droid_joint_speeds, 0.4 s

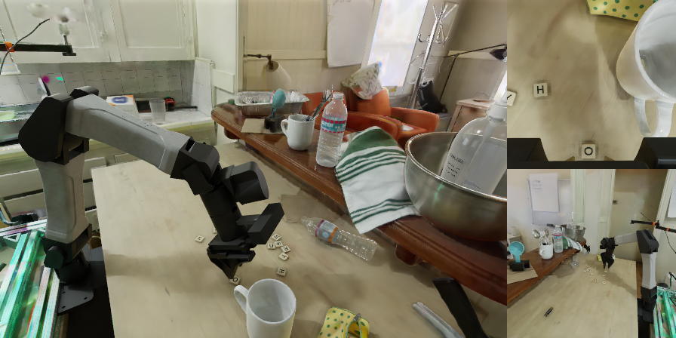R joints -37 104 81 -44 8 19, 307 -244 41, 23 -36 -91, -85 -53 -1, 34. Camera 125 -590 488, 48 74 -47, 85 -53 3

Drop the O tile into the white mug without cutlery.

[0.00, -0.01, -0.01, 0.00, 0.00, 0.00, 0.55]
